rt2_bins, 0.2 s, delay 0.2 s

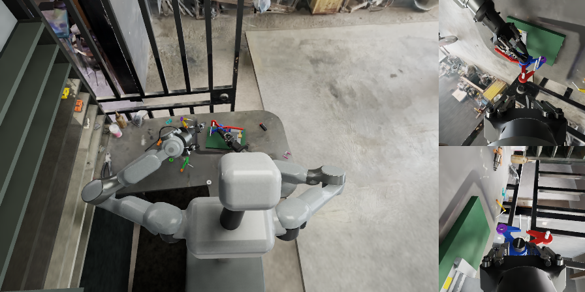R 563 20 121, 78 62 -13, 3 17 98, 37. L 516 108 273, 73 -44 -53, 8 82 -57, 25. Camera -184 39 1283, 49 -1 -87, -2 -100 0

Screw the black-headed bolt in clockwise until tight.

0 128 128 128 102 130 127 147 128 128 128 128 128 128 184
